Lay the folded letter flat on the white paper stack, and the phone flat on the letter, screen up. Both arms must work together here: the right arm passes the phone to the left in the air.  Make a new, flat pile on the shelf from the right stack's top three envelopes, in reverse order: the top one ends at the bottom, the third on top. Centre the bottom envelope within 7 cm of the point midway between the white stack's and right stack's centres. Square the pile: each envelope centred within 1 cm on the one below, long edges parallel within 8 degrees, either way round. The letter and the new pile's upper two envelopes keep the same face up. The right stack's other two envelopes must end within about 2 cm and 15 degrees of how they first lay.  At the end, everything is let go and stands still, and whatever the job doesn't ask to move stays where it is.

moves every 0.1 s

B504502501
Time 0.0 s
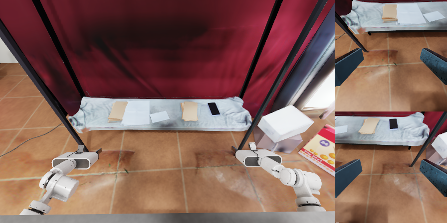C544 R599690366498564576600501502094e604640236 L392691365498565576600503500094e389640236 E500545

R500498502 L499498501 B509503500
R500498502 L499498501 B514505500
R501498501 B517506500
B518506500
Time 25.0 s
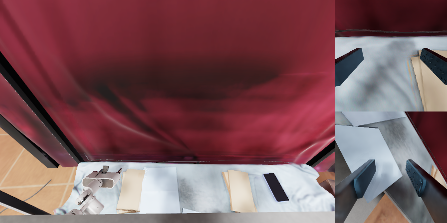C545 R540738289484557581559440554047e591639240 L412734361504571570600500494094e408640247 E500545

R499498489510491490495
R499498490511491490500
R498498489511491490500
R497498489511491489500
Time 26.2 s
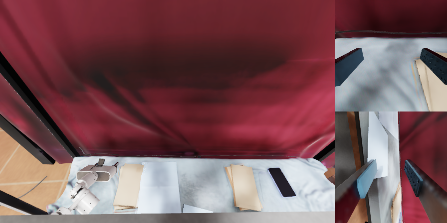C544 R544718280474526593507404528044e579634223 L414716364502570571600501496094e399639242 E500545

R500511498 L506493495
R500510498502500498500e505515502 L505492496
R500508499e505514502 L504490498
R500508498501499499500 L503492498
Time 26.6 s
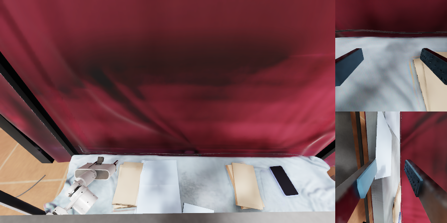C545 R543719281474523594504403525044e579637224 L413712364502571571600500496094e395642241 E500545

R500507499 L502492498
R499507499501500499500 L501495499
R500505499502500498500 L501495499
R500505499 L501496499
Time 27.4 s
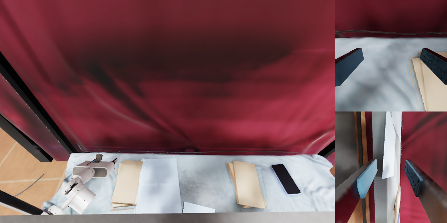C545 R544719278473521594501403522044e578638221 L414708362503571571600500496094e393643239 E500545

R499504499502500499500 L500498500
R500504500
R500505500
R500504499 L500497500
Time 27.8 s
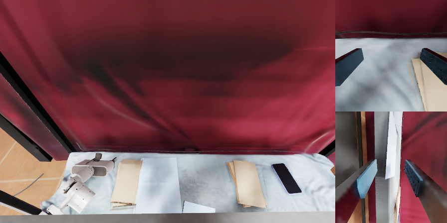C545 R543718279473520594499402521044e578638222 L414705363503571571600500496094e393643240 E500545

R500504499502500499500 L500497500
R500504499
R500504499
R500503500 L500497500
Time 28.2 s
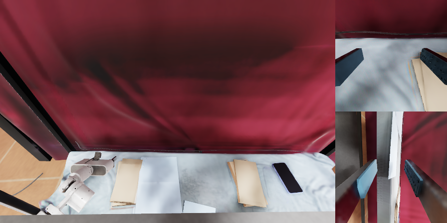C545 R543717279473520594499402520044e578637221 L414703363503571571600500496094e392643240 E500545

L500497500
hold
hold
hold
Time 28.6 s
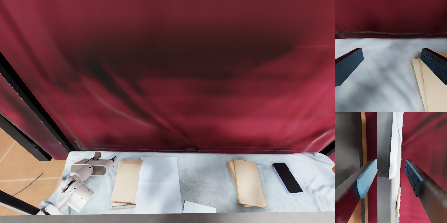C545 R543717279473520594499402520044e578637222 L414702363503571571600500496094e392643240 E500545

hold
hold
R499502506500500500486
R498503511500500500486
R497502513500500500494
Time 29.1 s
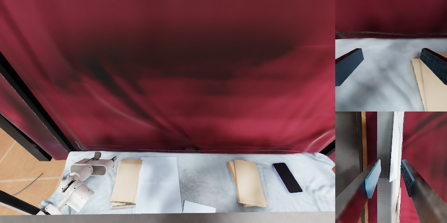C545 R543718281473520594498402520031e577638223 L414702363503571571600500496094e392643240 E500545

R497503514e502503511
R497503514e502503511
R498502508
R500500502500500500481
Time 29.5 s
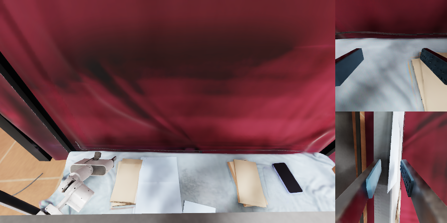C545 R542719286473520594498402520030e577638226 L414702363503571571600500496094e392643240 E500545

R500499501500500500481
R500495500500500500487
R500491500500500500493
R504490503500500501491
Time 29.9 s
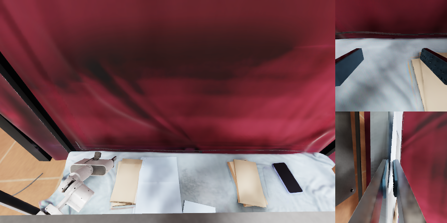C545 R540716285472520594498402521006e585640232 L414702363503571571600500496094e392643240 E500545

R502490502500500500494
R500489504e511502518
R499489505e509501518
R498489506
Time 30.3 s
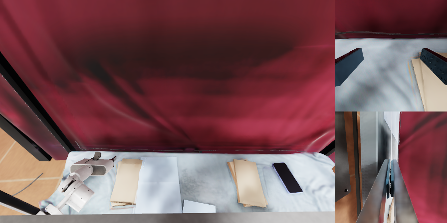C545 R540711287472520594498402521000e592641241 L414702363503571571600500496094e392643240 E500545

R498488506
R498488506
R499489507
R498489507
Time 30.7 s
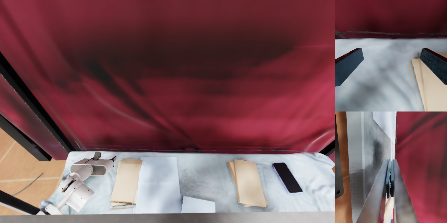C545 R539705290472520594498402521001e595641247 L414702363503571571600500496094e392643240 E500545

R498489506
R498489505
R498488506
R498488506
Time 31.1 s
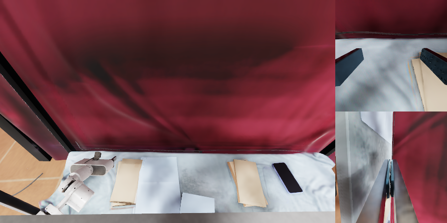C545 R538700292472520594498402521001e597641252 L414702363503571571600500496094e392643240 E500545

R498489506
R499493505
R500497502e505501499
Re504501496
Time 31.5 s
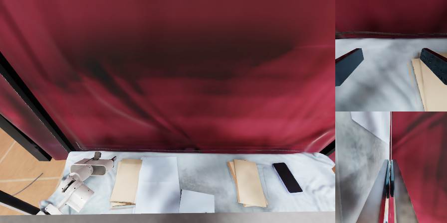C545 R537697294472520594498402520000e599640254 L414702363503571571600500496094e392643240 E500545

hold
hold
hold
R498502504e499500502
R491506514498499501500e496498512
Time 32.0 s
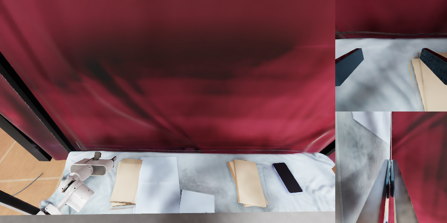C545 R537698295472521594498402521001e599640256 L414702363503571571600500496094e392643240 E500545

R483510525495497501500e493494525
R475511536493496501500e491490537
R468510543491495502500e488485544
R463507546490493503500e486478550
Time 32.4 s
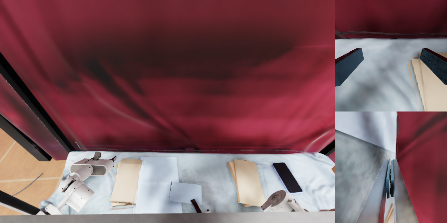C545 R527703308467530589499405531000e595636268 L414702363503571571600500496094e392643240 E500545

R461503546489493503500e484472552
R460499542488492503500e483467551
R460495536487492503500e484462549
R463491529488492502500e484460543
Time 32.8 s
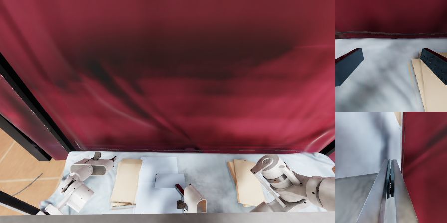C545 R507703326454546576498414551000e587620292 L414702363503571571600500496094e392643240 E500545

R467488522489493502500e485459537
R473487515489494501500e487462531
R479486510491494501500e490466524
R485489505494496501500e492474516
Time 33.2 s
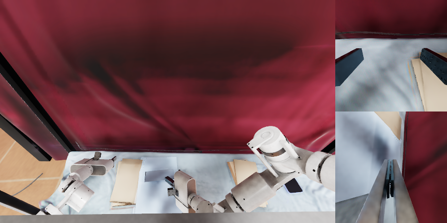C545 R497698332447555565494422562000e582605304 L414702363503571571600500496094e392643240 E500545

R491494503497498500500e494485508
R496498501e498495503
hold
hold
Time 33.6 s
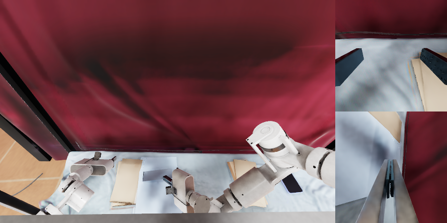C545 R495697332446557562493424564000e580602306 L414702363503571571600500496094e392643240 E500545

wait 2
R500506500
R500512500
R501514500e511518490
R500509499e514517492
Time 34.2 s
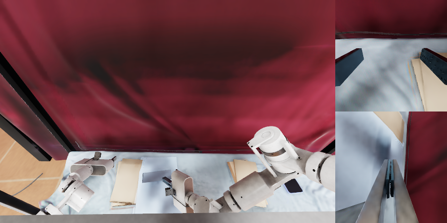C545 R494700332445557562493424564000e582606304 L414702363503571571600500496094e392643240 E500545

R501506500
R501505500
R500503500500500500522
R500501500500500500522e506505498
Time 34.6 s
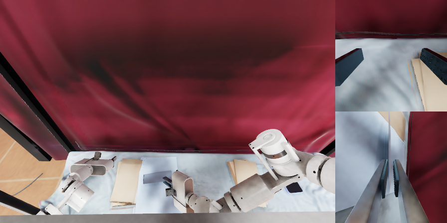C545 R495702332445557562493423564014e583608302 L414702363503571571600500496094e392643240 E500545

R500500500500500500513e506504498
hold
hold
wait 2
R500506497
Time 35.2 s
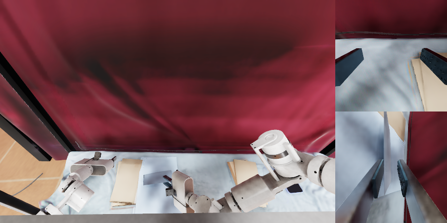C545 R495702332446557562493423564021e585610301 L414702363503571571600500496094e392643240 E500545

R501511494
R501512493
R501512493e508516488
R501512492e509517486
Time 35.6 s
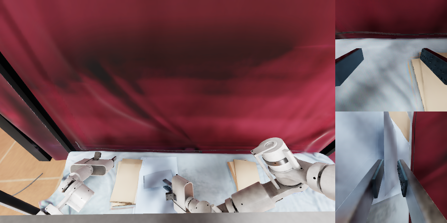C545 R495707329445557562493423564021e586614297 L414702363503571571600500496094e392643240 E500545

R502514492
R501513493
R500508495
R504503493e510508493
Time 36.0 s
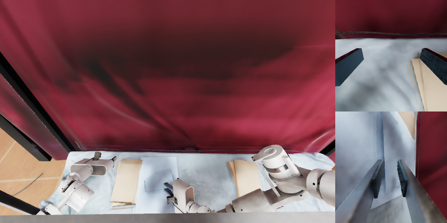C545 R496711327446557562493424564021e586618294 L414702363503571571600500496094e392643240 E500545

R508500490e515508494
R510500489
R509499490
R509498490
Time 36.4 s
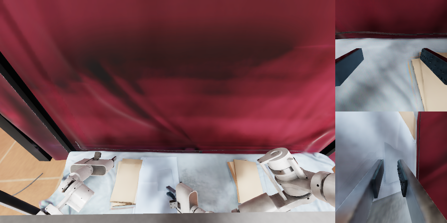C545 R499710322445557562494424564021e591620292 L414702363503571571600500496094e392643240 E500545

R506499494
R503495498500500500540
R502489499500500500540e510499502
R502487499500500500540e510498503
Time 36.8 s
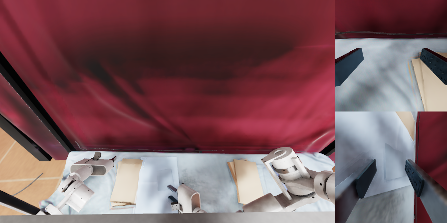C545 R500708320445557561493424564046e594620293 L414702363503571571600500496094e392643240 E500545

R502487499500500500540
R502487499500500500526
R502487499500500500513
R502487499
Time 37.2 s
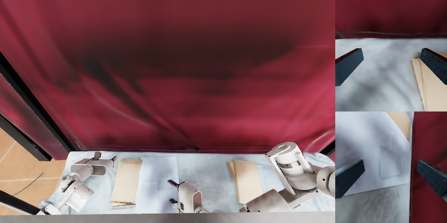C545 R501701319445557561493424564085e596617296 L414702363503571571600500496094e392643240 E500545

R502487498
R501492499
R501495500500501500508
R501495500500501500508
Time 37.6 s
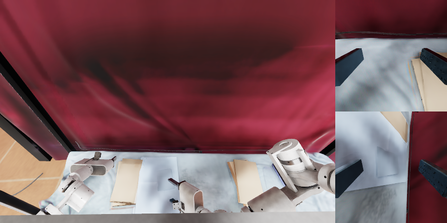C545 R502698319445557562493424564092e597616297 L414702363503571571600500496094e392643240 E500545

R500497500
hold
hold
hold
R505502502499500500500e505499502
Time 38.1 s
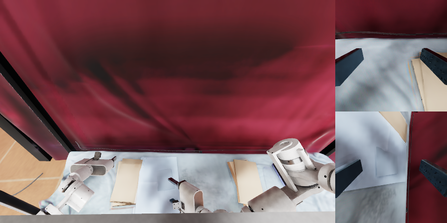C545 R502697319446557562493424565093e598615298 L414702363503571571600500496094e392643240 E500545

R520508505495502498500e513495504
R537513510491506495500e523491507
R551514513489509494500e532487508
R559511512486510494500e540483508
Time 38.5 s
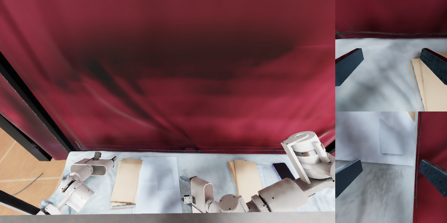C545 R520702323456569557495435576093e609611300 L414702363503571571600500496094e392643240 E500545

R562506511484511495500e546478507
R559497509484512498500e547475504
R553489507485512500500e547473501
R544482506487512503500e544472498
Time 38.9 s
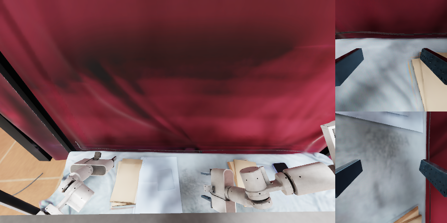C545 R543700326466583545507454589093e628600302 L414702363503571571600500496094e392643240 E500545

R534477505489510504500e539474495
R525477503492508504500e533478494
R518481503494507504500e524483494
R510488502496504503500e514489496
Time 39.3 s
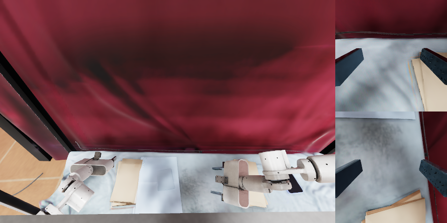C545 R553691327466586539519466592093e641592300 L414702363503571571600500496094e392643240 E500545

R503495501e505496498
hold
hold
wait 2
R504503500499501500500e502502498
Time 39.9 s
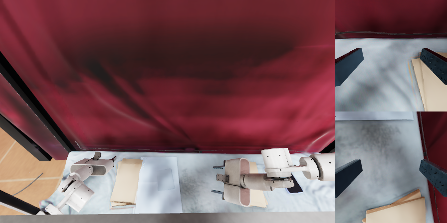C545 R553690328466586539521467592093e643591299 L414702363503571571600500496094e392643240 E500545

R515511499495506500500e509504492
R529520497490512501500e516506485
R542526496487518503500e524506477
R554529496485524504500e529505470
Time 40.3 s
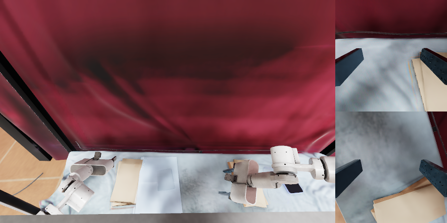C545 R564697327470590533537479591093e649592294 L414702363503571571600500496094e392643240 E500545

R564529497485528505500e531503465
R574526501487531506500e532499462
R585521506490534506500e532494460
R594515509493535505500e529490460
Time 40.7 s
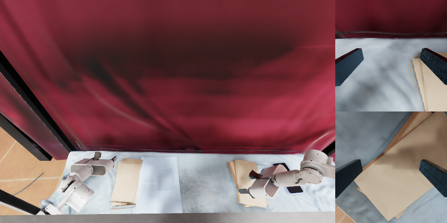C545 R601709329477593528579502561093e664591276 L414702363503571571600500496094e392643240 E500545

R602507511497534503500e527486461
R604499511500532501500e523484465
R601493511502528500500e518483470
R590489509504524499500e514483476
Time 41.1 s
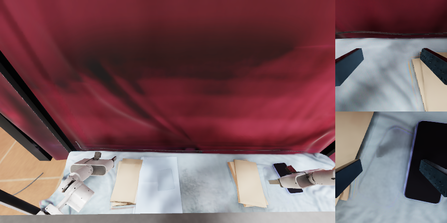C545 R640709335488593535597503525093e673586263 L414702363503571571600500496094e392643240 E500545

R570488505504518498500e510487483
R542491502503509498500e506492490
R515497500501503499500e502497496
R502500500
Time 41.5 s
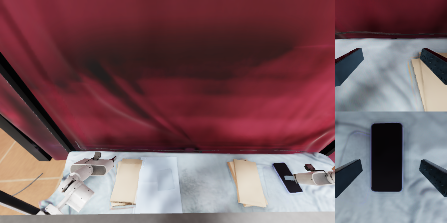C545 R660705336497591541600500508093e676581258 L414702363503571571600500496094e392643240 E500545

hold
hold
hold
L503501500e501500501
L511501501498503500500e502500506
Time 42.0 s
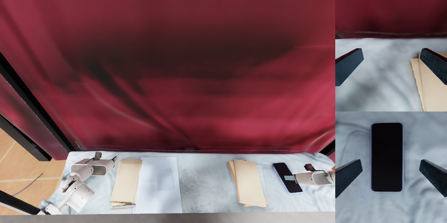C545 R660705336497591541600500508093e676581258 L414702363503571570600500496094e392643240 E500545

L522500502497508500500e502500512
L533499503496511500500e503499516
L542499502495514501500e504499521
L549496500495518501500e504497525
